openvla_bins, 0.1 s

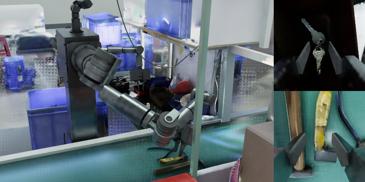R 200 296 1568, -24 94 23, -38 -31 87, 39. L 31 -10 2469, 6 100 3, -98 7 -18, 28. Camera 871, 0 -94 -34

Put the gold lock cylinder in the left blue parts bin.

128 128 128 128 128 128 124 128 125 126 128 128 128 88
